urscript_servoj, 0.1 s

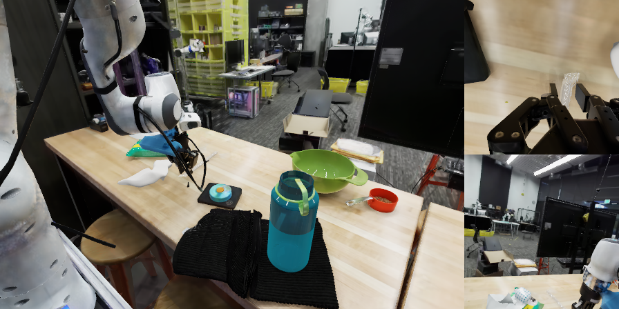R joints -8 12 19 -145 -25 165 26, 481 121 27, 16 0 -99, -12 99 -2, 33. Camera -24 -457 478, 71 53 -46, 59 -81 -2
servoj([-0.1379, 0.2101, 0.3318, -2.5361, -0.4326, 2.8801, 0.4568])
rq_move(162)

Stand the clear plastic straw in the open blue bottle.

servoj([-0.1185, 0.2632, 0.2967, -2.5224, -0.4745, 2.9425, 0.4861])
